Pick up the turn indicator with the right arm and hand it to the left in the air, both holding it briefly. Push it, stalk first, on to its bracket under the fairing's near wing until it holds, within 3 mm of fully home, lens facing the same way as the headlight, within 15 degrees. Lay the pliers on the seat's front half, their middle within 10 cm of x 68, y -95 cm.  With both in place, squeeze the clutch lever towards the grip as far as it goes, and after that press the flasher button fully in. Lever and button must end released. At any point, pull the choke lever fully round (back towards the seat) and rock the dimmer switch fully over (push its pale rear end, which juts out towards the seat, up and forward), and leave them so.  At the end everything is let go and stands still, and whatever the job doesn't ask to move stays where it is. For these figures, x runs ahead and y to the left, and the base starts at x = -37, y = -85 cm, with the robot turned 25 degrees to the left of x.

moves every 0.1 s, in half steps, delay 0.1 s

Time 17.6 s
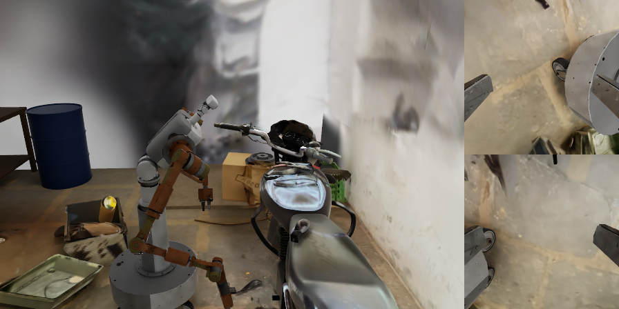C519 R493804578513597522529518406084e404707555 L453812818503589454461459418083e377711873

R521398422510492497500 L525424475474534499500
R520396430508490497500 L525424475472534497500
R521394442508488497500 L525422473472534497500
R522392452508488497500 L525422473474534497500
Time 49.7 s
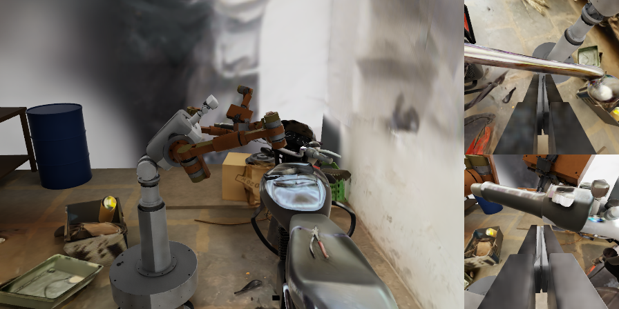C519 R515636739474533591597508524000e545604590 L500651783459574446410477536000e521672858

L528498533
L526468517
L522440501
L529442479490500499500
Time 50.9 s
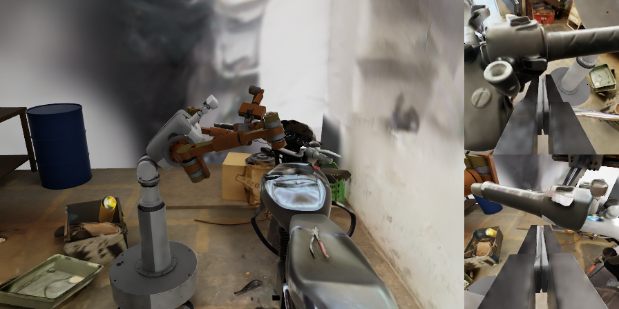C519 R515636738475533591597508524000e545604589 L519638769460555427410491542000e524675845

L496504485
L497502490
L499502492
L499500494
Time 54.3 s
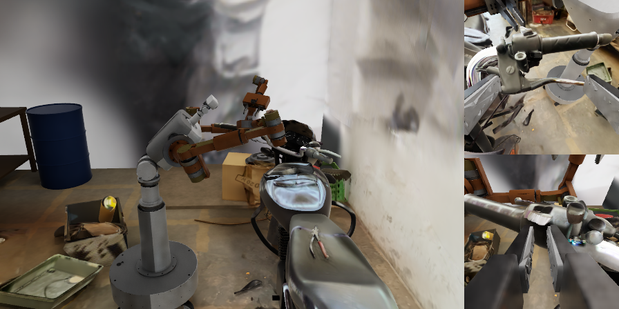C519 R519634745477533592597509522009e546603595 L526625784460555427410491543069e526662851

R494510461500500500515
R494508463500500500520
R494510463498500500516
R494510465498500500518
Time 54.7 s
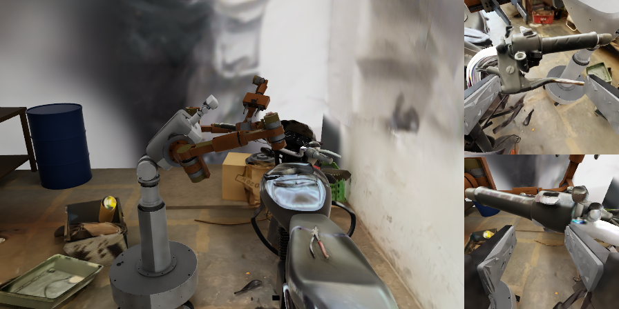C519 R518635737477532592597509521038e545604587 L526625785460555427410491543069e526662851

R494508467500500500515
R495506475500500500508
R498504484500500500505
R499504492
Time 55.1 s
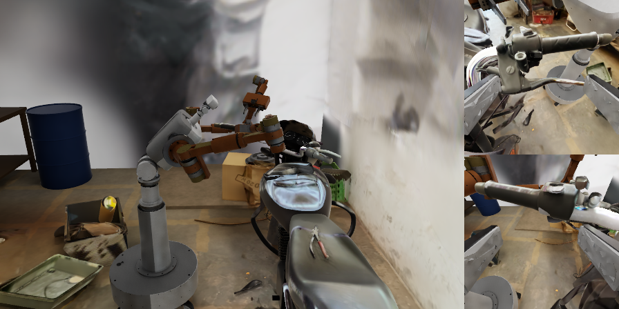C519 R517636732477532592597508521058e543605582 L526625784460555427410491543069e526662851

R498504498
R498504498
R498504498
R498504498
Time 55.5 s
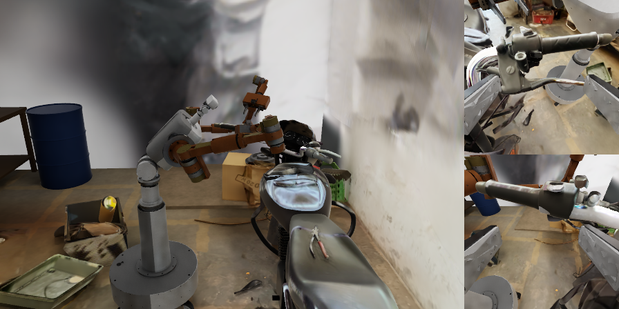C519 R517636731477532592597508521059e543605581 L526625784460555427410491543069e526662851

R498504498
hold
hold
hold
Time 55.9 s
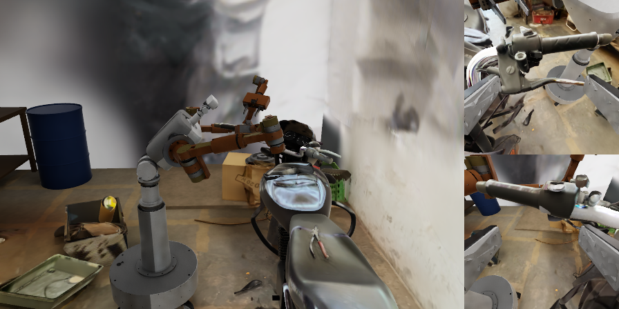C519 R517636731477532592597508521059e543605581 L526625784460555427410491543069e526662851

hold
hold
hold
hold
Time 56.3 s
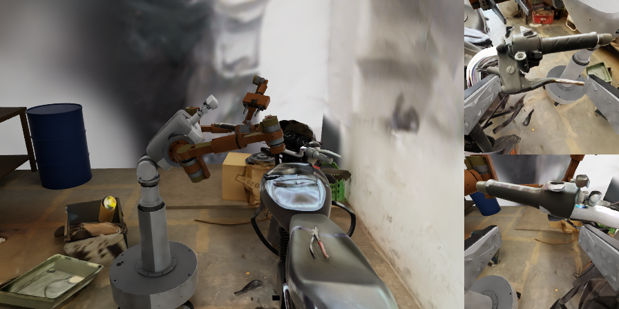C519 R517636731477532592597508521059e543605581 L526625784460555427410491543069e526662851

done
